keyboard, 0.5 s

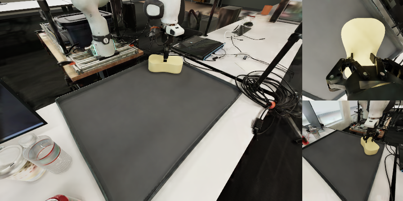R 95 394 752, -2 100 1, 8 -1 100, 60. Camera 469, 1 72 69, 100 -1 0

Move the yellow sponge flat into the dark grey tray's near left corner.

> f4 z28
